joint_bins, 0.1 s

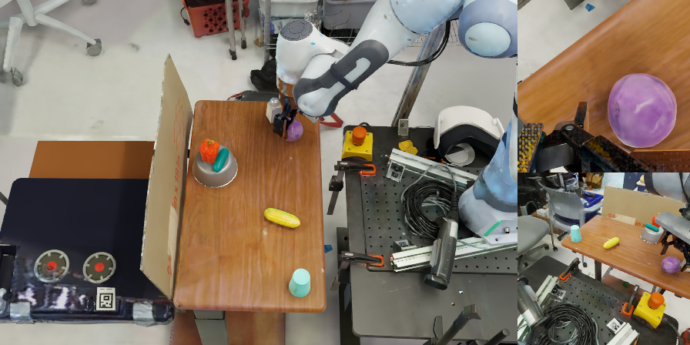R joints -18 19 -3 -130 1 147 9, 492 -192 49, -4 1 -100, 51 86 -1, 88. Camera 517 695 1250, 4 -52 -85, -100 -8 0

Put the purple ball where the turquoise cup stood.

128 129 128 128 128 129 128 254
